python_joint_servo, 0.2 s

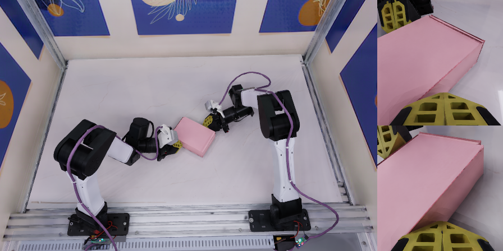R joints 12 136 89 -48 -66 -79, 369 -70 17, -23 89 -40, 96 13 -25, 0. L joints -26 107 32 40 47 28, 279 30 35, 17 -89 -42, -98 -19 0, 0. Camera -178 -5 964, 51 0 -86, -2 -100 -1
right.servo_j([0.206, 2.382, 1.555, -0.837, -1.146, -1.381])
right.gripper.move(0.000)
left.servo_j([-0.457, 1.872, 0.553, 0.693, 0.814, 0.495])
left.gripper.move(0.000)

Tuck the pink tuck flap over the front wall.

right.servo_j([0.201, 2.373, 1.554, -0.829, -1.155, -1.382])
